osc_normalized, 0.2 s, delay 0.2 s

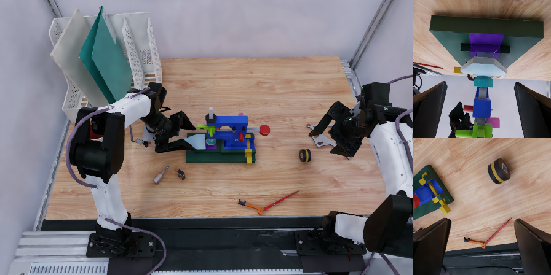R 257 -296 167, 46 16 -87, -49 -77 -40, 75. L 326 107 75, -5 -51 -86, 100 0 -6, 76. Camera -200 51 920, 53 0 -85, -1 -100 -1

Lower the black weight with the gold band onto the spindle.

[0.047, 0.002, -0.127, 0.021, 0.237, -0.374, -0.81, -0.002, 0.000, -0.003, 0.001, 0.001, 0.005, -0.81]
